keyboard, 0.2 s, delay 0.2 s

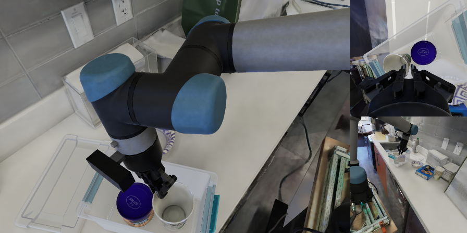R -37 488 207, 20 97 -16, -75 26 61, 16. Camera 607, 0 77 64, 100 0 0

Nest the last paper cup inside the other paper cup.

> a1 r11 w1 z5
